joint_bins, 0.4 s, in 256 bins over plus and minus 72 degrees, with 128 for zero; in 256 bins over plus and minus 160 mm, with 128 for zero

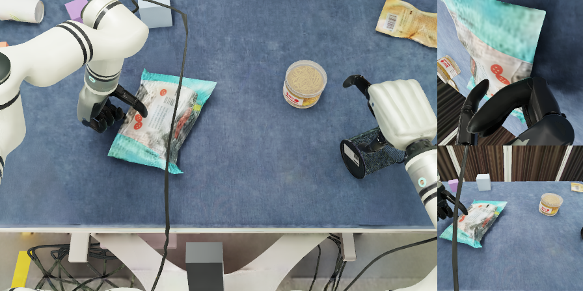R joints 18 -70 3 -115 -76 76 -31, 341 -233 183, 21 58 -79, 87 26 42, 96, tips -35 74 132, -45 158 134, -44 80 83, -55 83 62, -71 78 51. L joints -74 -102 -48 -38 -72 77 72, 419 168 37, 22 -69 -69, 25 72 -64, 57, tips 28 88 122, 50 135 139, 49 78 90, 57 81 65, 73 78 54. Camera -3 -2 850, 40 0 -92, 0 -100 0

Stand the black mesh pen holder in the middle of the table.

128 128 128 128 128 128 128 255 128 128 128 128 128 128 128 128 128 128 128 128 128 128 128 126 125 128 123 130 130 116 169 128 128 128 128 128 128 128 128 128 128 128 128 128 128 128
